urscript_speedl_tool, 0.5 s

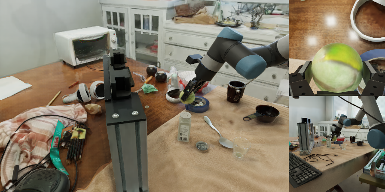R 179 423 717, -41 91 11, 63 19 76, 62. Camera 498, -1 51 86, 100 2 0

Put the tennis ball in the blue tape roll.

speedl(in_tool([-0.048, 0.094, 0.021, 0.00, 0.00, 0.00]), a=5)
rq_move(189)
